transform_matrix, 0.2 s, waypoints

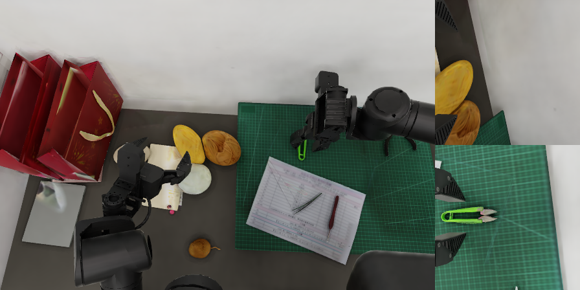R 418 -46 33, 0 0 -100, -9 -100 0, 47. L 371 342 116, 78 -23 -59, -28 -96 0, 108. Camera 131 207 856, 32 1 -95, 5 -100 1
right matrix: 0.996 -0.091 -0.003 0.418 -0.091 -0.996 0.005 -0.046 -0.003 -0.005 -1.000 0.033; gripper: 0.047
left matrix: 0.565 -0.282 0.775 0.371 -0.170 -0.959 -0.225 0.342 0.808 -0.004 -0.590 0.116; gripper: 0.108

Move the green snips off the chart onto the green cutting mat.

right matrix: 0.996 -0.085 -0.003 0.417 -0.085 -0.996 0.003 -0.044 -0.003 -0.003 -1.000 0.017; gripper: 0.048
